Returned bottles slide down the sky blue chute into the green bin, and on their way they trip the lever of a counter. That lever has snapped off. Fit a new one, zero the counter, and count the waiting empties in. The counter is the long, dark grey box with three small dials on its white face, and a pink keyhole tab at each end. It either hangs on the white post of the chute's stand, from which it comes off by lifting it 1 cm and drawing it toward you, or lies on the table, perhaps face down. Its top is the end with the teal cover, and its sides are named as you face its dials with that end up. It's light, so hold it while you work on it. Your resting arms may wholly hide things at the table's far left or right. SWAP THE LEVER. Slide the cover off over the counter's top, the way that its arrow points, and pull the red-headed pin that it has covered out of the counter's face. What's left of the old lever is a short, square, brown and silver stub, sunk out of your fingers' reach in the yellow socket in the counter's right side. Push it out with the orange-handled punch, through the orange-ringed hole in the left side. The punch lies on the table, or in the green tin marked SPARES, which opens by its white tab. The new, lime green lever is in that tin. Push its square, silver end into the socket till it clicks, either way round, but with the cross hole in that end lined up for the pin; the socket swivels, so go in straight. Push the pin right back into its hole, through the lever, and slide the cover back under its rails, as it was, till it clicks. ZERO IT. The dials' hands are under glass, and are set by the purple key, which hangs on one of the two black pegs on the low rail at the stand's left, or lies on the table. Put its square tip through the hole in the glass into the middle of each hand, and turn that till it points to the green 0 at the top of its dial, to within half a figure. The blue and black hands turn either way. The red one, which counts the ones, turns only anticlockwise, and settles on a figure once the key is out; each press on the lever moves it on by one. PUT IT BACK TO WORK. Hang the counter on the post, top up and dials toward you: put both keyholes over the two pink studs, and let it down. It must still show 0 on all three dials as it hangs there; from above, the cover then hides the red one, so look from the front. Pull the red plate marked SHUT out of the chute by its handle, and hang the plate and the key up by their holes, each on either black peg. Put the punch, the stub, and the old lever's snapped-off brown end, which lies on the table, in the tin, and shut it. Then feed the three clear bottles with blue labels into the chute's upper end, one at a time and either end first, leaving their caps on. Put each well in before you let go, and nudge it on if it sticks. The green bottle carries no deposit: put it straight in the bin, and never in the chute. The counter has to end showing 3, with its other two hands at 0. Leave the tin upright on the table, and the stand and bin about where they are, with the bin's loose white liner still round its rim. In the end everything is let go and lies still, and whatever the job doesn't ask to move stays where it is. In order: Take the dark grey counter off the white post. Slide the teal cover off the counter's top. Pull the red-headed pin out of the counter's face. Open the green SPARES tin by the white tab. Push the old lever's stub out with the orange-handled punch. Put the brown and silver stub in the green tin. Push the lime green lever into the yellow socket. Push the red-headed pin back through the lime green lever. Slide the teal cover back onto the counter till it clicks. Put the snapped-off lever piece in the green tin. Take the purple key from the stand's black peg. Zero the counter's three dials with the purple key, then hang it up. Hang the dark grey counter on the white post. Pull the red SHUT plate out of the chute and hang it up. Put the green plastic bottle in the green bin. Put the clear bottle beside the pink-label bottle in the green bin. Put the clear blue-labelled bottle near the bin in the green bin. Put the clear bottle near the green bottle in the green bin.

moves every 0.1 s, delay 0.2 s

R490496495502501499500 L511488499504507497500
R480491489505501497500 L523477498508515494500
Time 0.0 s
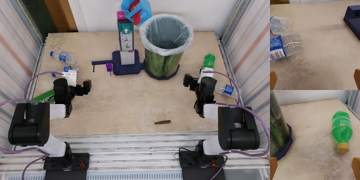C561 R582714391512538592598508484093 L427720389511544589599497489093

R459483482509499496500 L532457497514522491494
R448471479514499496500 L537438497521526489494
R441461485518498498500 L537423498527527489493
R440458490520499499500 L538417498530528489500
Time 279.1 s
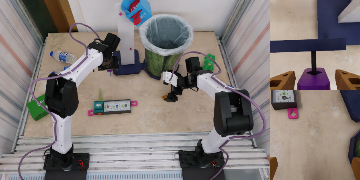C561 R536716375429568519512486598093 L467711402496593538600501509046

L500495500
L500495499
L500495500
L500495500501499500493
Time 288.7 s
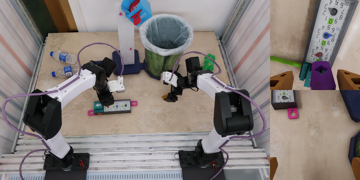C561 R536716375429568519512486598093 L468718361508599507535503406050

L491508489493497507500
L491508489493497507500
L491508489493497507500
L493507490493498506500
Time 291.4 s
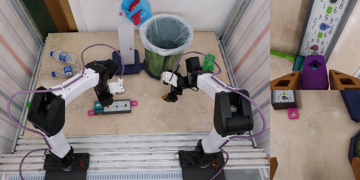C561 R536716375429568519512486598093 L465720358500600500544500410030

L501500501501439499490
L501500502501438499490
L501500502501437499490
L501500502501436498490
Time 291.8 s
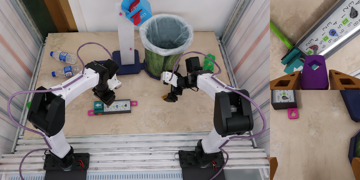C561 R536716375429568519512486598093 L465720358500600500583500443030

L501500502501436498490
L501500502501436498490
L501500502501453499490
L501500502501470499490
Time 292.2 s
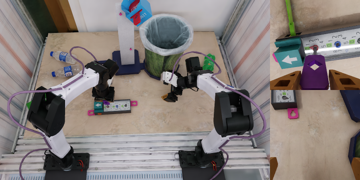C561 R536716375429568519512486598093 L465720357500600500600500500030

L501500502501494499490
L500500502501512499490
L500497502501514499490
L500494502501511499490
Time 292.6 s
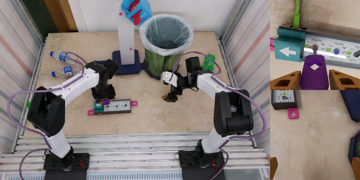C561 R536716375429568519512486598093 L465720357500600500596500527030

L501491502501507499490
L501488502501505499490
L500487502501504499490
L500486501501503499490
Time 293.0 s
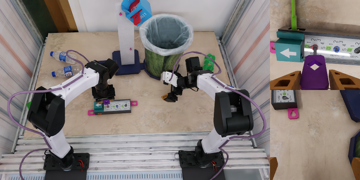C561 R536716375429568519512486598093 L466719358500600500598500519030

L499487500
L499486500
L498489498
L497492495
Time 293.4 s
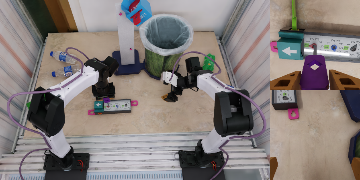C561 R536716375429568519512486598093 L466716359501600501598499518030

L497495494
L497495495
L497495496
L496495496
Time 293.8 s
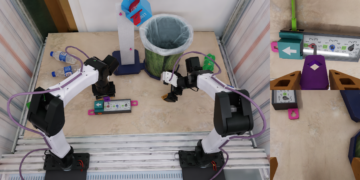C561 R536716375429568519512486598093 L467715359501600501598499517030

L497496496
L499496497
L499496498
L500496499
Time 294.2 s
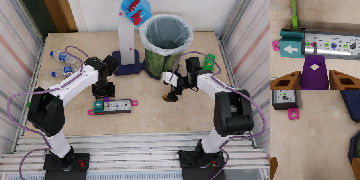C561 R536716375429568519512486598093 L466715358500600500599500516030

L500497499
L500498499
hold
hold
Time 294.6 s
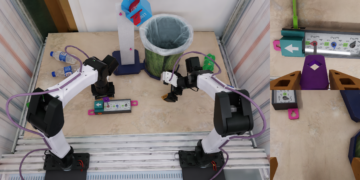C561 R536716375429568519512486598093 L466713358500600501599500515030

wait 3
L505501500499494501490
L511501500499488501490
L516501501499485501490
L520502502499485501490
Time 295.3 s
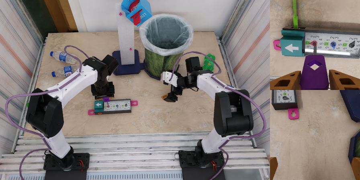C561 R536716375429568519512486598093 L466713358501600501599499517030

L521505502498485502490
L518508502497485503490
L513509501497488503490
L511509501497490503490
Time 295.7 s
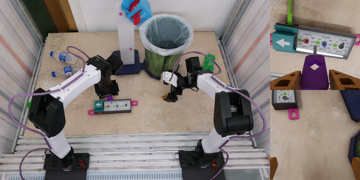C561 R536716375429568519512486598093 L471711358501600502596498528030

L510509501497492503490
L512509502497494503490
L510509502498495503490
L508512501498495503490
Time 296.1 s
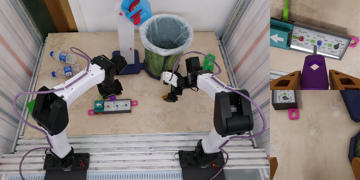C561 R536716375429568519512486598093 L474711358501600502594499535030

L506515501498496503490
L505515502498496503490
L504515502498497503490
L504513503498497503490
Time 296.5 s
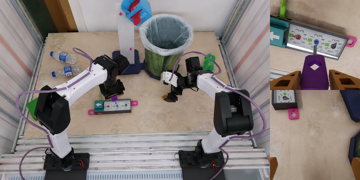C561 R536716375429568519512486598093 L476711358501600501593499537030

L504513503498498503490
L504512503499498503490
L504511503499498502490
L503508503
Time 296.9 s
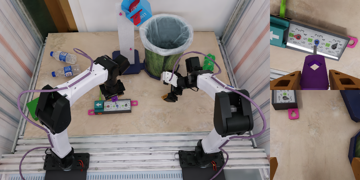C561 R536716375429568519512486598093 L476712358500600500593500538030

L502504504
L502501504
L502500504
L502500504
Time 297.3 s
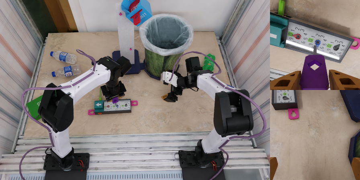C561 R536716375429568519512486598093 L477715358498600498592503539030

L501500504
L501500503
L501500502
hold
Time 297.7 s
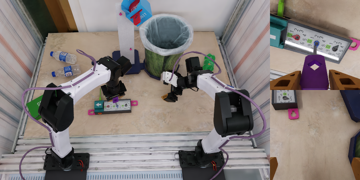C561 R536716375429568519512486598093 L477715358498600499592502540030

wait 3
L500502499
L501504499
L500505499
L500506498
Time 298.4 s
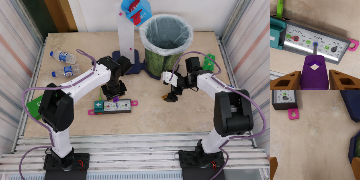C561 R536716375429568519512486598093 L477715359499600500592501540030

L499507498
L498508497
L497510496
L496510495
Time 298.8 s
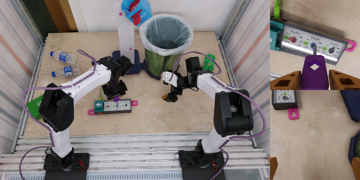C561 R536716375429568519512486598093 L478715360499600501592500539030

L496512494498500502490
L495514494497500502490
L495515493497500502490
L495515493497500502490
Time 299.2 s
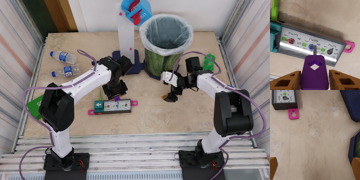C561 R536716375429568519512486598093 L479716360500600502592499539030

L495514493497500502490
L494514492497500503490
L494514492497500503490
L494514492497500503490
L494514492497500502490
L493514492496500502490
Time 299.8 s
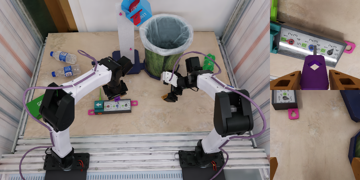C561 R536716375429568519512486598093 L479716360500600502592499539030

L494514492496500503490
L494514492496500503490
L494514492496500503490
L494514492496500503490
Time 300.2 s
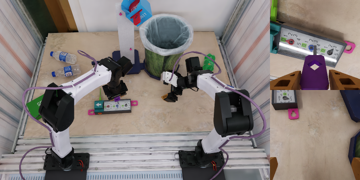C561 R536716375429568519512486598093 L479716360500600502592499539030

L494514492496500503490
L494514492496500503490
L494514492496500503490
L494511493496500503490
L494508493496500503490
L494506493496500503490
L495503494497500502490
L496500494497500502490
L496498494497500502490
L496495495497500502490
L496492495497500502490
L496494495497500502490
L495496494497500502490
L495497493497500502490
L495497493497500502490
L494497493497500502490
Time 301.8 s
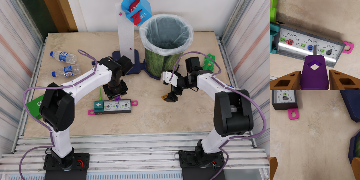C561 R536716375429568519512486598093 L479716361500600503592499539030

L494497493497500502490
L495497493497500502490
L495497493497500502490
L496497495
L498497497
L500497499
L501497501
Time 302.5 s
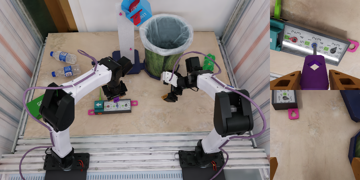C561 R536716375429568519512486598093 L478716359498600500592502539030

L501498501
hold
hold
hold
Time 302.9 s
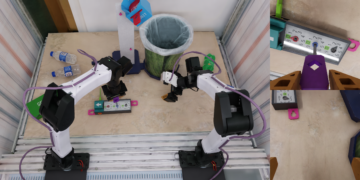C561 R536716375429568519512486598093 L478715359498600500592502539030

L501501500
L501503500499500500490
L501504500
L501505501
L501507501499500501490
L502508501
L502508501
L502506501
L502505501
L502504501
L502504501
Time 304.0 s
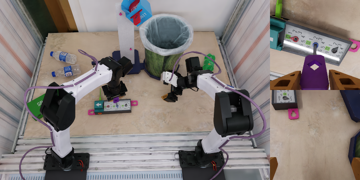C561 R536716375429568519512486598093 L478716359497600499592503539030

L502504501
L502503501
L501501502
L501501502
L501501502
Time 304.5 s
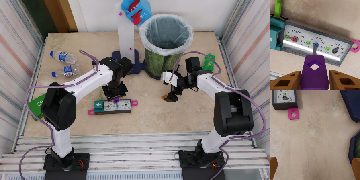C561 R536716375429568519512486598093 L478717359497600498592504539030

L501501502
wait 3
L501502501
L500503501
L500505500
L499506500
L499508500
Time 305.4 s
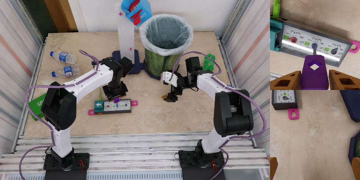C561 R536716375429568519512486598093 L478717359497600499592503539030

L499510499
L498509499
L498508499
L498507499
L498507498
L498506499
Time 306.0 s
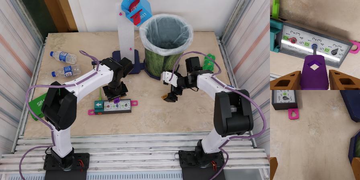C561 R536716375429568519512486598093 L478718359497600498592503539030

L499505499
L499502500
hold
hold
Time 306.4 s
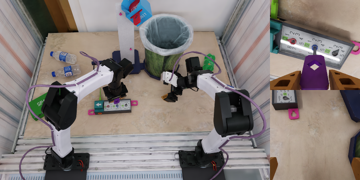C561 R536716375429568519512486598093 L478719359497600498592503539030

hold
hold
L500500500499518500490
L500500500498535500490
L500500500498550500490
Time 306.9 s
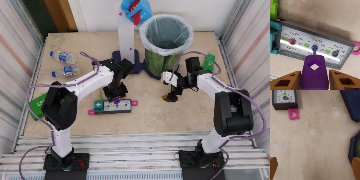C561 R536716375429568519512486598093 L478720359497600499592503538030

L500499500498559500490
L500500500497563500490
L500499500497565500490
L500499500497566500490
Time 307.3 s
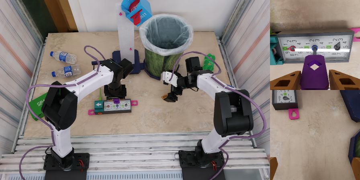C561 R536716375429568519512486598093 L478720359497600499600503498030

L501499500497566500490
L501499500497567499490
L501499500497567499490
L501500500497567499490
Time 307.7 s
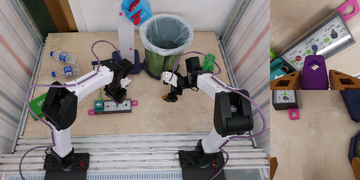C561 R536716375429568519512486598093 L478720359497600499581502442030

L501500499497567500490
L501499499497567500490
L501499499497567500490
L501500499497550500490
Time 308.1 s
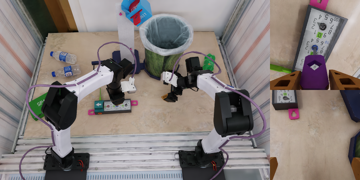C561 R536716375429568519512486598093 L478720359497600499533500406030

L501499499498532500490
L501500498499508500490
L501499498499490500490
L501496498499488500490
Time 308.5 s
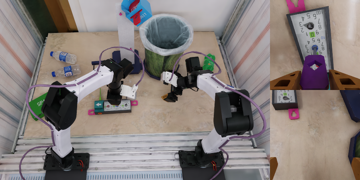C561 R536716375429568519512486598093 L478720360497600499491499400030

L501493498499491500490
L501490498499495500490
L501487498
L501484498
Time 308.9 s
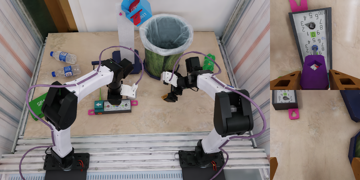C561 R536716375429568519512486598093 L478720360497600499498499400030

L501481498
L500480498
L500480497
L500483496
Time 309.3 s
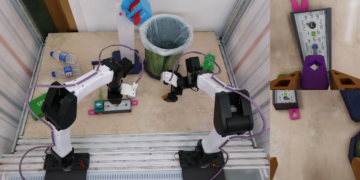C561 R536716375429568519512486598093 L478718360497600499500499400030

L499486496
L498489495
L498490494
L498490494
